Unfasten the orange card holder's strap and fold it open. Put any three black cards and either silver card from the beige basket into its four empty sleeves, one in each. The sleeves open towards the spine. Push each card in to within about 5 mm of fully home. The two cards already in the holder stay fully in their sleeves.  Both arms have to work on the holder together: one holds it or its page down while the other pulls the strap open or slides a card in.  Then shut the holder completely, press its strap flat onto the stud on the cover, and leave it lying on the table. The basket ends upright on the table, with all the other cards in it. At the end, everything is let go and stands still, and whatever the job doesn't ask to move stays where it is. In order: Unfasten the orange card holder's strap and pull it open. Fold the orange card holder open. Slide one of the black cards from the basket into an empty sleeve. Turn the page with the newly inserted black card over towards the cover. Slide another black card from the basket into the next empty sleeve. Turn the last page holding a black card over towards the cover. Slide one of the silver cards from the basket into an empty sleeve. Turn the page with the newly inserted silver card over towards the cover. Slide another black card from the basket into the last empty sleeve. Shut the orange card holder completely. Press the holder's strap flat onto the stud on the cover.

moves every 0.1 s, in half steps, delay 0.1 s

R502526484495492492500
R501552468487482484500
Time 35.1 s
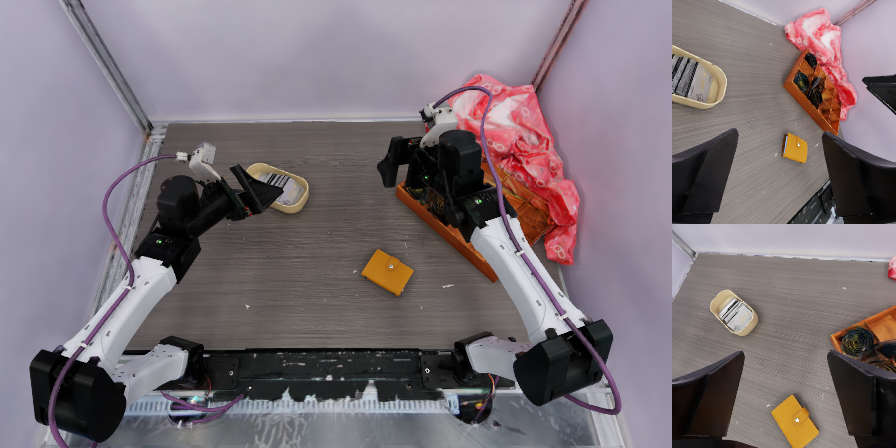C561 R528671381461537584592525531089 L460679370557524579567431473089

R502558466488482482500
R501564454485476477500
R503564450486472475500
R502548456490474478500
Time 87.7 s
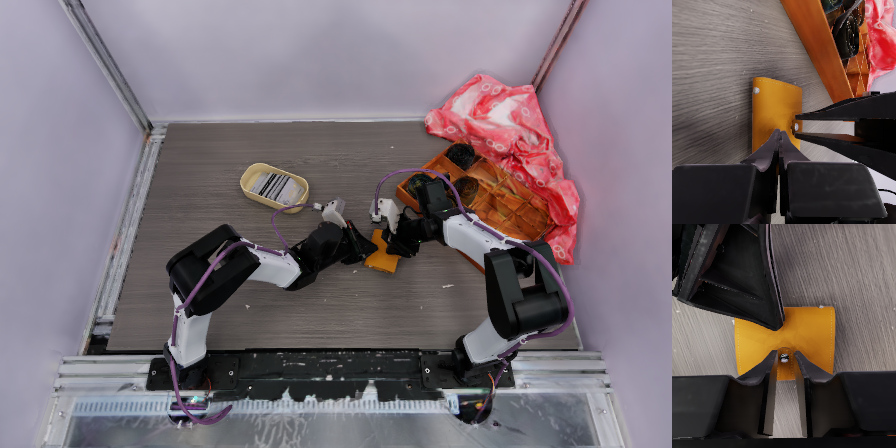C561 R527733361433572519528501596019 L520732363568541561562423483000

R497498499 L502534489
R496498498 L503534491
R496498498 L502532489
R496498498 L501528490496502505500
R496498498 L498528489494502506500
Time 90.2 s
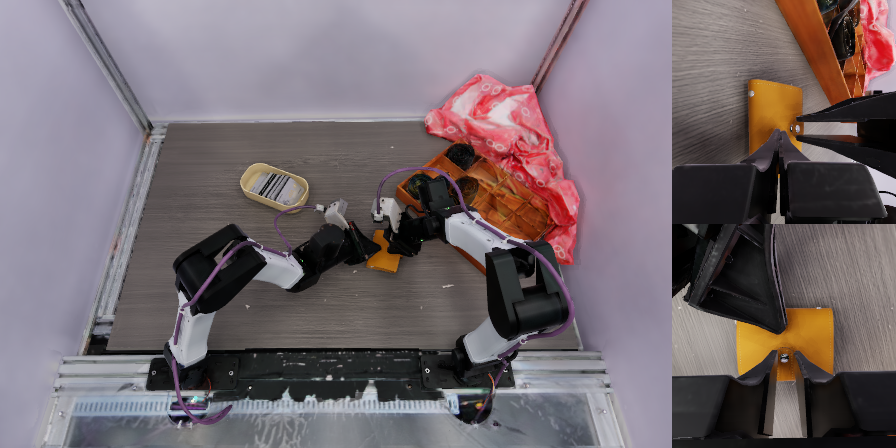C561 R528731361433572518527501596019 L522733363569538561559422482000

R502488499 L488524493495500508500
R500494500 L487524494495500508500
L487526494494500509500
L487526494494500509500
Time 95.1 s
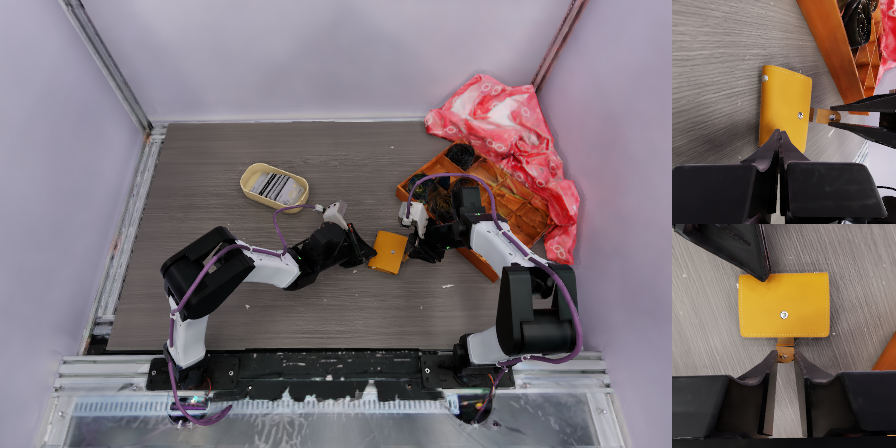C561 R540729356430568523532501595019 L519733359566548557566426485000

R504494500502506506490 L492432517508498487500
R504494500502506506490 L493426519510498486500
R504494500502508506490 L494422523511498483500
R504494500500508507490 L496418524512498482500
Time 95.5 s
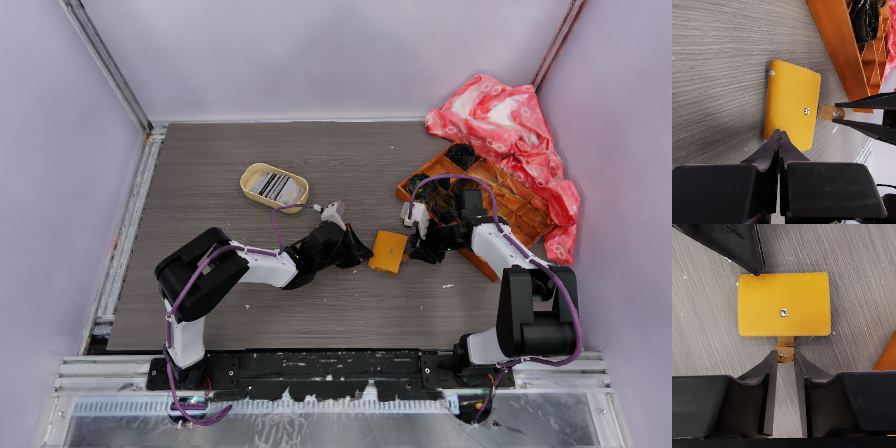C561 R540729356429566525533500594019 L517733359565551556569428487000

R504494502500506504490 L502416522513498480500
R502494503 L511414521516498477500
R502494503 L520408523517500475500
R502494503 L525404527520500473500
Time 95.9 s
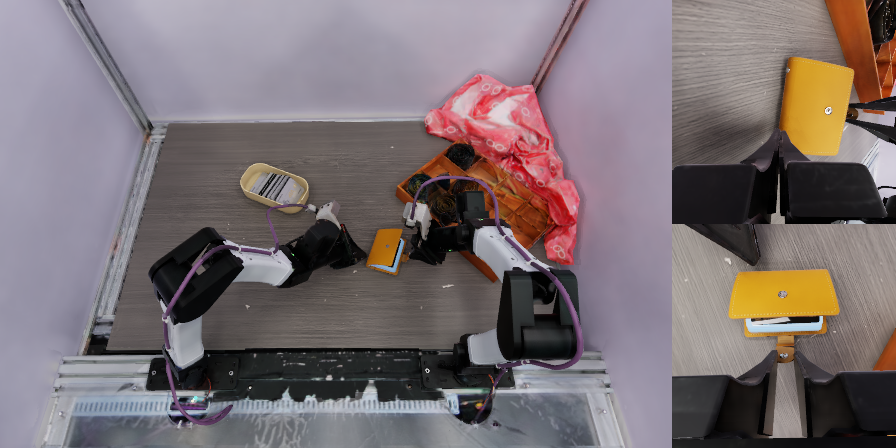C561 R540729356428565526535501594019 L513735359561556556572431490000

R502494503 L526402526519500471500
R502496503 L529402526519500471500
R502496503 L531402525521500470500
L533402529521500470500
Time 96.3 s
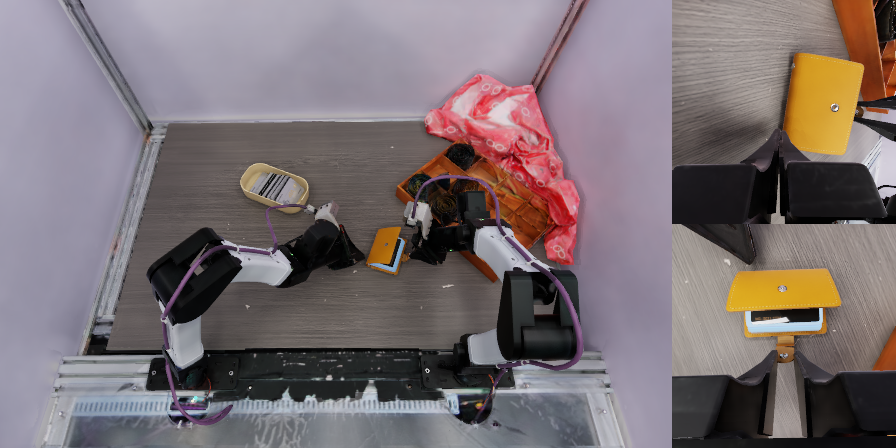C561 R541729356428565527537502593019 L512735358562557555572431490000

R498496501 L533410529522500471500
L530426528519498474500
L528442525516498477500
L524456522512498482500
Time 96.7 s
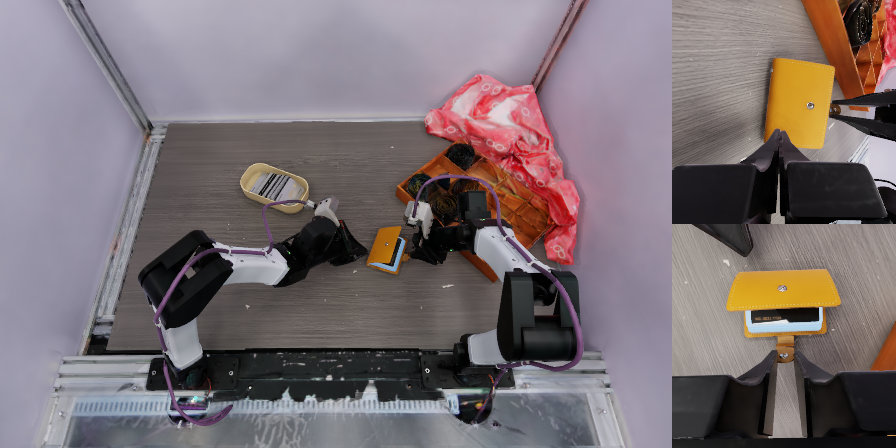C561 R541728356428564527537502593019 L514728359565550557568428487000

L519464519510498486500
L515472516510498489500
L509482511506498491500
L504494507
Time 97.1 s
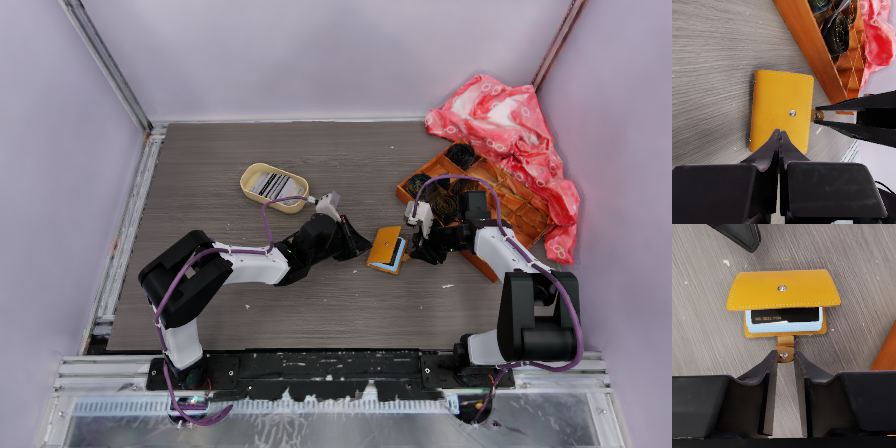C561 R541728356428564527537502593019 L517723361568543559563424483000

hold
L497510499
L497512499
L494512499
